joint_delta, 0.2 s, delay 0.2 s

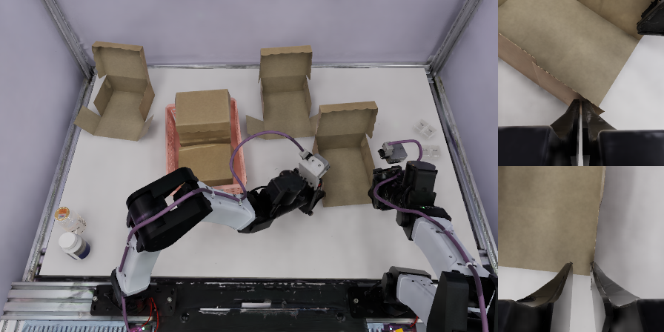R joints -7 59 21 -4 -16 -10, 271 -296 56, 74 19 -65, 21 -98 -4, 17. L joints -61 116 58 38 -6 -13, 265 -154 61, 54 -76 -36, -76 -62 19, 2. Camera -175 11 956, 50 2 -87, 1 -100 -2

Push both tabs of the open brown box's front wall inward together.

R740514466572866528501 L487530560450484491501
